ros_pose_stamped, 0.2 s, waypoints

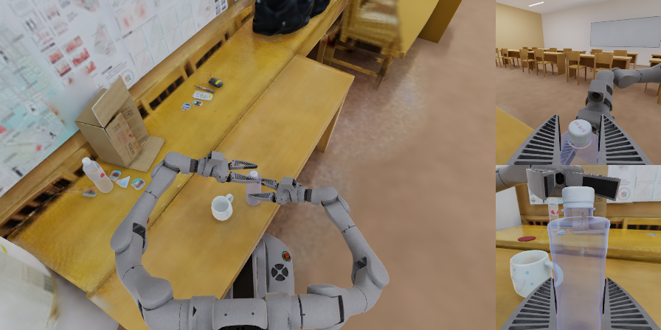R 561 -60 111, 32 91 -26, 94 -33 0, 72. L 561 -61 236, -2 -97 -26, -100 2 0, 60. Camera -131 -22 1304, 57 -1 -82, -3 -100 -1
right_pose: {position: {x: 0.5615, y: -0.0599, z: 0.1109}, orientation: {x: -0.648, y: -0.458, z: -0.496, w: 0.353}}
right_gripper: {position: 0.0723}
left_pose: {position: {x: 0.5609, y: -0.0607, z: 0.2361}, orientation: {x: 0.555, y: -0.566, z: 0.428, w: 0.434}}
left_gripper: {position: 0.0597}

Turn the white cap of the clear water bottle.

right_pose: {position: {x: 0.5617, y: -0.0600, z: 0.1112}, orientation: {x: -0.648, y: -0.458, z: -0.496, w: 0.353}}
right_gripper: {position: 0.0476}
left_pose: {position: {x: 0.5618, y: -0.0608, z: 0.2335}, orientation: {x: 0.556, y: -0.568, z: 0.428, w: 0.431}}
left_gripper: {position: 0.0593}
